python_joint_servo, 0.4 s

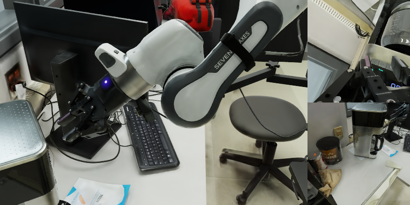R joints -48 44 40 -109 -22 189 -46, 782 -95 286, 75 17 -63, -49 79 -37, 38. Camera 540 460 711, 8 -85 -53, -100 -9 0
arm.servo_j([-0.846, 0.769, 0.706, -1.911, -0.384, 3.301, -0.795])
arm.gripper.move(0.038)

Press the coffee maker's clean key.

arm.servo_j([-0.743, 0.856, 0.646, -1.764, -0.378, 3.252, -0.813])
arm.gripper.move(0.000)
